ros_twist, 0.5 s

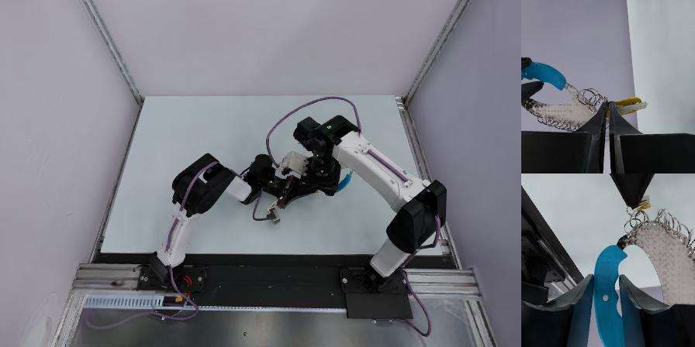R 227 -166 185, 0 -2 -100, 98 -21 1, 27. L 261 -127 95, -41 -91 -8, 14 2 -99, 2. Camera -171 14 939, 51 2 -86, 2 -100 -2

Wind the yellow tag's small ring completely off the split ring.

right_twist: {linear: {x: 0.000, y: -0.007, z: 0.001}, angular: {x: -0.08, y: 0.00, z: 0.31}}
right_gripper: {position: 0.000}
left_twist: {linear: {x: -0.003, y: -0.004, z: 0.001}, angular: {x: 0.00, y: -0.02, z: -0.01}}
left_gripper: {position: 0.000}
